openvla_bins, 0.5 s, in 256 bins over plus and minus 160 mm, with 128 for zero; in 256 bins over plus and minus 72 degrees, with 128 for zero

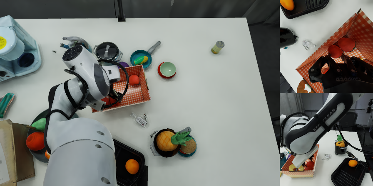R -116 27 772, 24 43 87, -83 -37 42, 45. Camera 782, 0 -29 -96

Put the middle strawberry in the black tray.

126 126 126 128 128 128 12
